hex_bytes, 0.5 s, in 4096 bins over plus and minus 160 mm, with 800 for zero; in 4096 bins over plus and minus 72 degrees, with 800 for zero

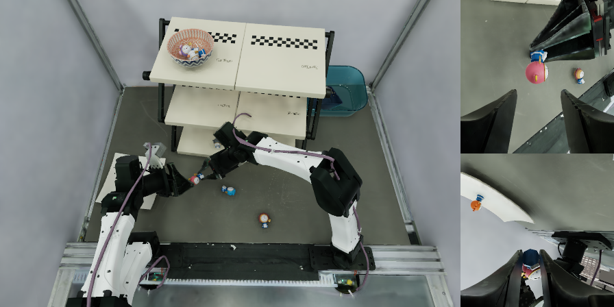R -111 834 392, -58 81 4, 49 39 -78, 20. L -167 799 345, 66 50 56, 73 -60 -33, 52. Camera 958, -3 87 49, 100 3 0

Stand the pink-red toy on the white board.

8098067FB7F98087F7FFF7B27CD9587BD8CB85561B
